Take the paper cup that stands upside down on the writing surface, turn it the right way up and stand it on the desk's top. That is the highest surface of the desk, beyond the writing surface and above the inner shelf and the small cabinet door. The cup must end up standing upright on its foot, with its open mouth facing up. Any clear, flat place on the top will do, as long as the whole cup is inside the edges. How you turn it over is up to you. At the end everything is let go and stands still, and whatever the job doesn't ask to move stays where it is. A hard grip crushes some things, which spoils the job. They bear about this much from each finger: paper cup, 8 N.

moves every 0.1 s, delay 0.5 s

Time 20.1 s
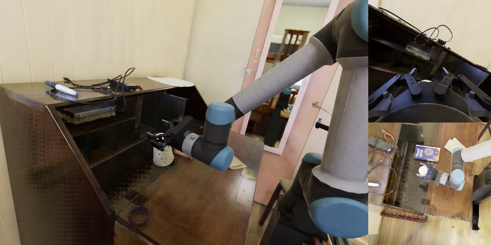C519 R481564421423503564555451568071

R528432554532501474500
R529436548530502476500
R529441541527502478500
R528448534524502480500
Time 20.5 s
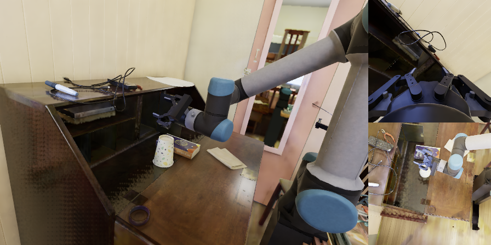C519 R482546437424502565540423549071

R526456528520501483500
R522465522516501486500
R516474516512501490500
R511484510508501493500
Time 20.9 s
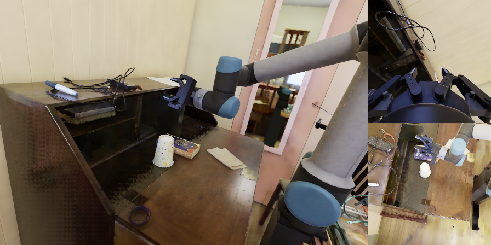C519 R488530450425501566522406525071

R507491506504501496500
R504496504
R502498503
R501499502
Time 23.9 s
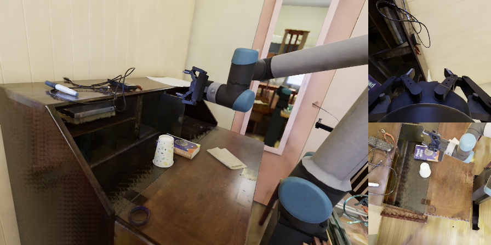C519 R499524449427500568516403518085

R504516481493500506500
R504516482493500506500
R504517482492500507500
R504518482492500507500
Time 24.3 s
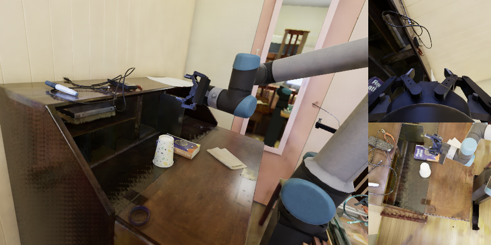C519 R500528444427501568521405524085

R504518481492500507500
R505518481492500507500
R504516483493500506500
R504516483492500507500
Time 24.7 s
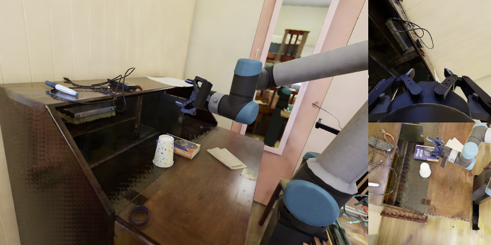C519 R501532440427501568526408530085

R504516484492500507500
R504518483492500507500
R504519483491500507500
R504520482491500507500
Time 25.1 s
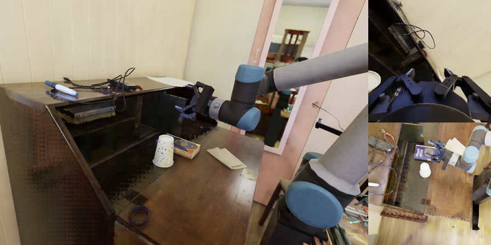C519 R502536436427501568532412536085

R504517485493500506500
R504517485492500506500
R504518486492500506500
R504519485491500507500
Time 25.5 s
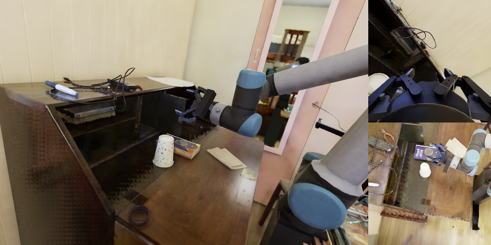C519 R503539433427501568537417541085

R504520484491501507500
R504521484491501507500
R504521484491501508500
R504522484491500508500
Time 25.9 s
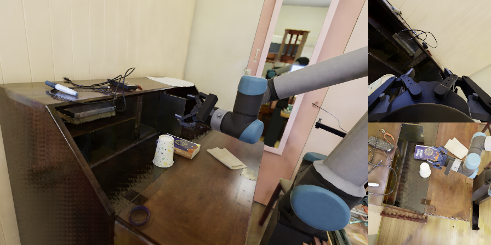C519 R504544429427502568542422547085

R504522484490500508500
R505522484490500508500
R504521485490500507500
R505522486490500508500
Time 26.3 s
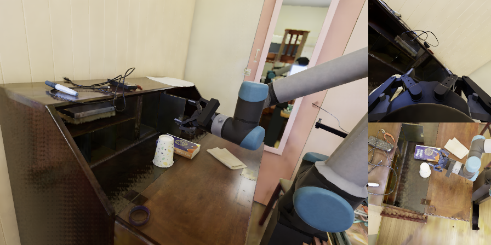C519 R504547426427502568546428552085

R504522486490500508500
R504523486490500508500
R504523486490500508500
R504521487491500507500
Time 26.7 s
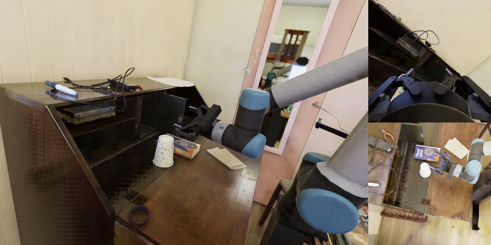C519 R505552423427502568551435557085

R504521488491500507500
R504522488491500508500
R504523488490500508500
R504523488490500509500
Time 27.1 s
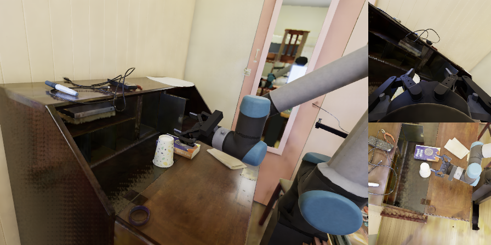C519 R506557420427503568555444562085

R504520489491500507500
R504521489491500507500
R504521490491500507500
R504523489490500508500
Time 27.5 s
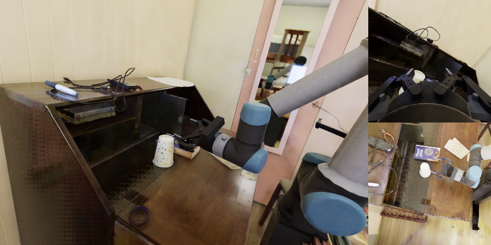C519 R507562417427503568558452566085

R504523490490500509500
R504520491491500507500
R504519492491500507500
R504519492492500506500
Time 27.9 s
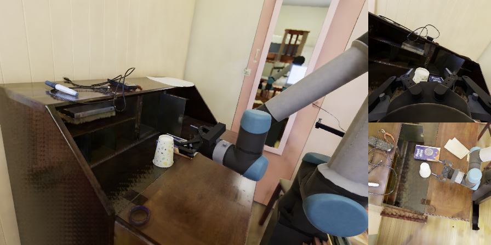C519 R507566415426504568561462569085

R503519493492500506500
R503518493492501506500
R503517494493501506500
R503515494493500506500
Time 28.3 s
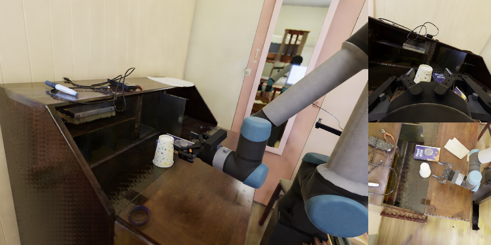C519 R508571413426504567564471572085

R503513495494500505500
R503512495495500504500
R502512495495500504500
R502511496495500503500
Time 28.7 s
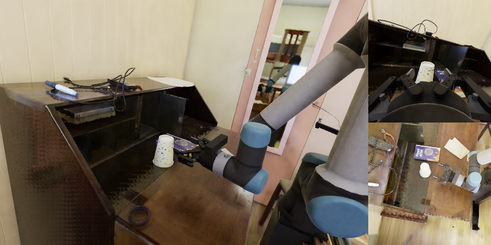C519 R509576411426505567566481573085

R502510496496500503500
R502510497496500503500
R502509497497500502500
R502508497497500502500
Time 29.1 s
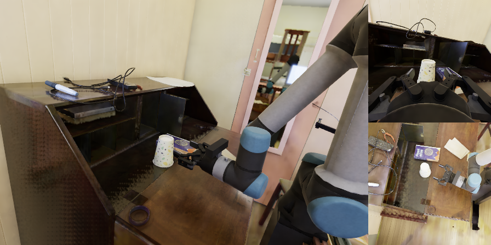C519 R509578410426504567566486574085

R502508497497500502500
R502507497497500502500
R502506497497500502500
R502506497
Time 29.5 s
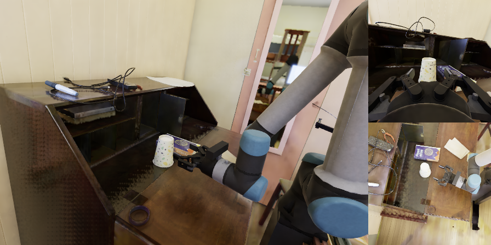C519 R509580410426505567567491574085

R502506497
R502506497498500501500
R502506498
R502506498498500502500
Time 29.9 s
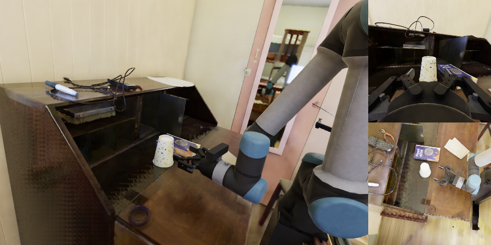C519 R509582409426505567567494574085

R502506498
R502506498498500502500
R502506497
R501505497498500501500
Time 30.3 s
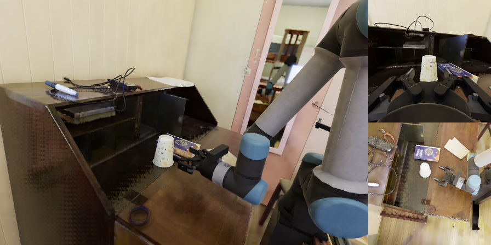C519 R509583409426505567567496574085

R501504498
R501503498
R501502498
R501502498
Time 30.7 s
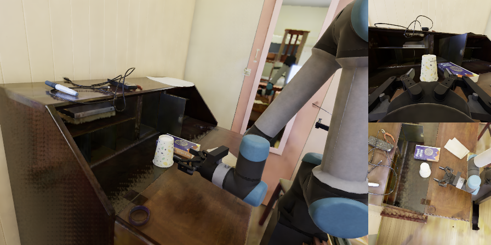C519 R510584409426505567567498574085

R501501499
hold
hold
hold
